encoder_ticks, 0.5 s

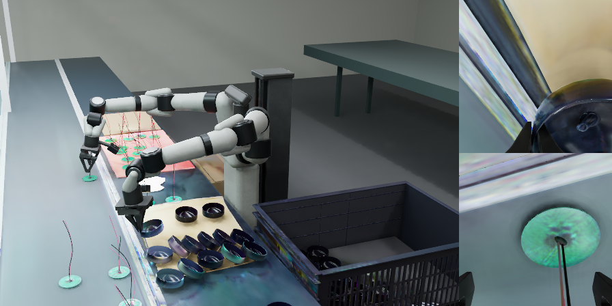R joints -75 43 -51 -58 -36 -70 -66, 574 -289 45, 17 -5 -98, 27 96 0, 76. L joints -94 55 -85 -69 10 -25 -86, 486 332 62, -12 4 -99, -88 46 12, 4. Torso joints 400. Base. Camera 713 1761 822, -32 -88 -34, -94 34 0
1196,2537,1471,1392,1640,1255,1294,76,984,2679,1082,1263,2159,1764,1068,4,400,0,0,2048

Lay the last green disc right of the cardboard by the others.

1227,2523,1466,1369,1612,1291,1314,77,984,2679,1082,1264,2159,1764,1068,0,400,0,0,2048
